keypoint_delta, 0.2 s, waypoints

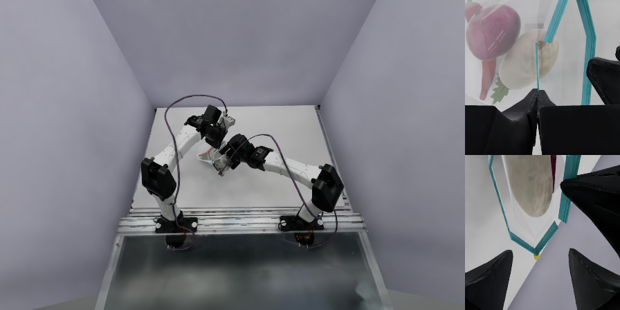R -19 758 477, -53 68 51, -51 -73 45, 57. L -86 769 497, 33 89 31, 76 -5 -65, 1. Camera 951, -2 87 50, 100 2 0

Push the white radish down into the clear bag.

R497505498495489503517531481 L499500501497501500504501494
